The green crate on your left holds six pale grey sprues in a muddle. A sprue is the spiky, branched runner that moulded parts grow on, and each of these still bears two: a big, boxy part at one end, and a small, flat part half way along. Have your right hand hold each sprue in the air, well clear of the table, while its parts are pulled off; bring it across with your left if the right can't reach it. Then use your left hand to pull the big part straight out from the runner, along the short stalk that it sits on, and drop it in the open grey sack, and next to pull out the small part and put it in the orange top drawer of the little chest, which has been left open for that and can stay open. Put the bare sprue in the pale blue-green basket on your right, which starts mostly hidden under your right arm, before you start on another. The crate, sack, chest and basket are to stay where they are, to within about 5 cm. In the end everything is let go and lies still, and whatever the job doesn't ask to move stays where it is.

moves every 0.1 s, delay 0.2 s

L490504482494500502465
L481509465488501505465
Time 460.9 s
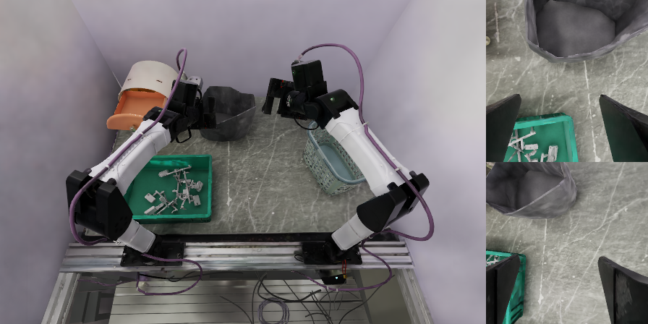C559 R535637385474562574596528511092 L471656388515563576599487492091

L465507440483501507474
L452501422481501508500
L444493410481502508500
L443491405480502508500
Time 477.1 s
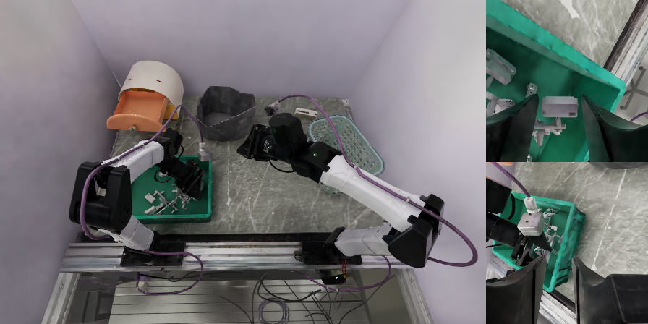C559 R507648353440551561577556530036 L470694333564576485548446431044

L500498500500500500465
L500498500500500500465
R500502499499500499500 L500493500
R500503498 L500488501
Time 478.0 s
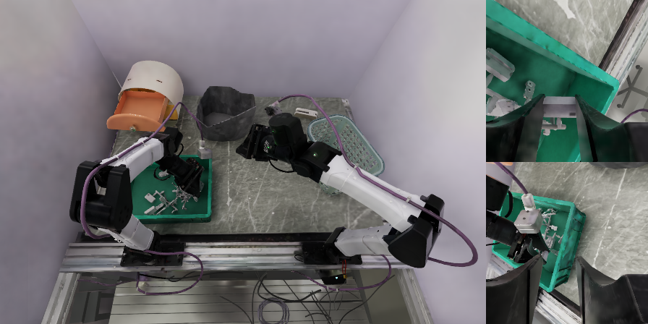C559 R507648353440551561577556530041 L470690333564575483548445432036

R501505499 L508449505497491497490
R501505499 L519443518494480493490
R501505499 L528440530492471490490
R501505499 L538438546489459485490
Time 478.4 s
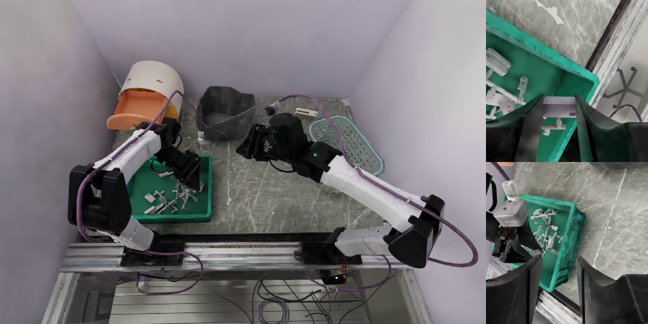C559 R507648353439551562577556530041 L472678336566574486550443435036

R501505499 L545438560488451482490
R501504499 L548440571488445479490
R501503499 L550440577490442477490
L548448571492446477490
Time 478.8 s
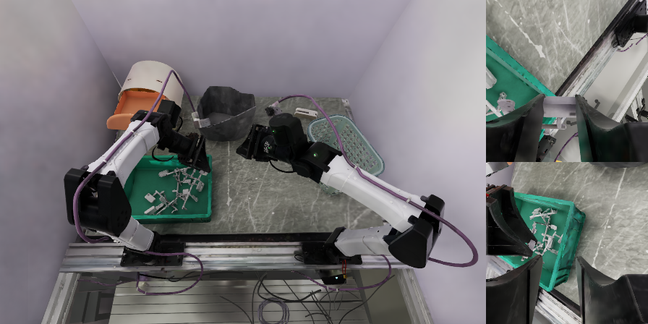C559 R508648352440551561578555530041 L481666347574567502562432462036

L545457566494449479490
L536474551495459484490
L528486539496469489490
L514489530500478493490
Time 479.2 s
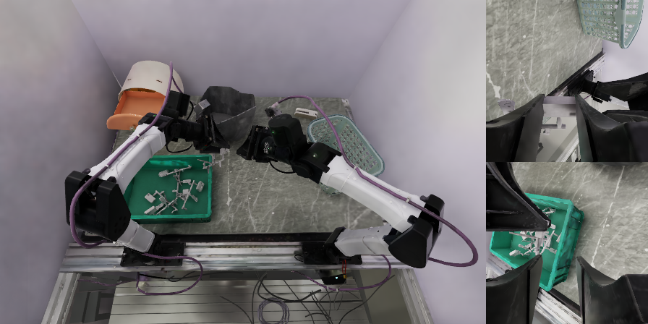C559 R508649352440552561578555530041 L496657361578557527559419499036

L505490525504484496490
L499493521505489498490
L497494518506491499490
L497495516506493500490
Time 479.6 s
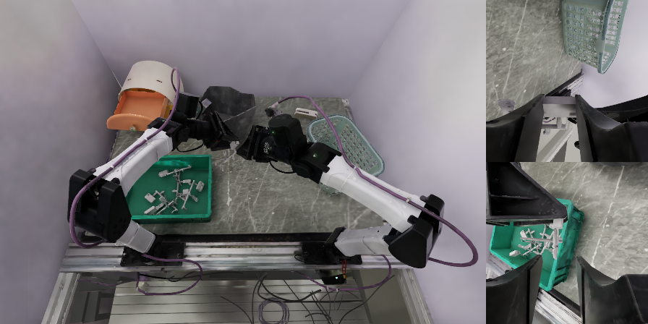C559 R508649352440552561578555529041 L502655365576554536553416514036

L497495515507494500490
L498495513506495500490
L498495509505497500490
L499495506504498500490
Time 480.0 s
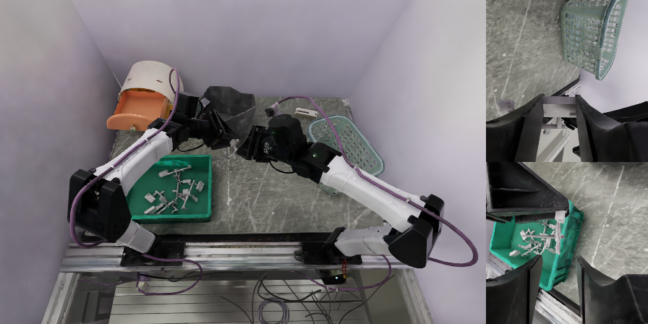C559 R508649352440552561578555529041 L501655368574554540552416516036

L499496502
L499497500
L499498499
L500498498
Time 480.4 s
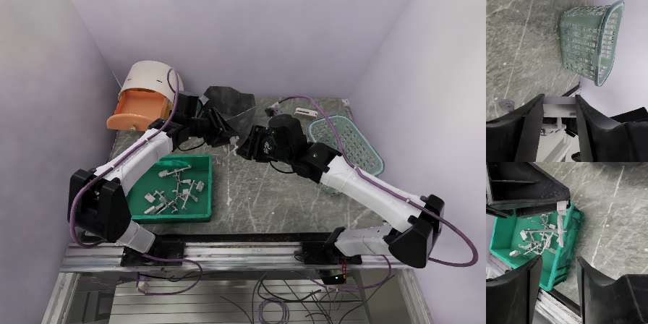C559 R508649352440552561578555530041 L501654370573552544552416514036

L500498498
L500498498
L500498498
L500498498
L500499498
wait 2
